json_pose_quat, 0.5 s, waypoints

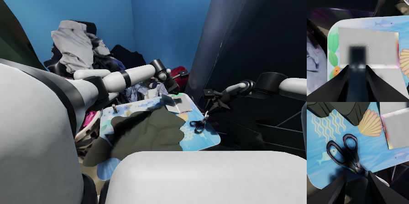R 405 -226 106, 2 38 -92, 100 -4 1, 30. L 564 -87 91, 13 -56 -82, -97 -23 0, 23. Base. Camera 63 59 539, 68 -1 -73, 0 -100 1
{"right": {"position": [0.405, -0.226, 0.106], "rotation": [0.133, -0.707, -0.680, -0.142], "gripper": 0.030}, "left": {"position": [0.564, -0.087, 0.091], "rotation": [0.186, 0.748, -0.593, 0.233], "gripper": 0.023}, "base": [0.000, 0.000, 0.000]}

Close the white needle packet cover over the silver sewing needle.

{"right": {"position": [0.405, -0.230, 0.103], "rotation": [0.083, -0.642, -0.756, -0.098], "gripper": 0.039}, "left": {"position": [0.556, 0.013, 0.089], "rotation": [0.243, 0.691, -0.620, 0.281], "gripper": 0.024}}
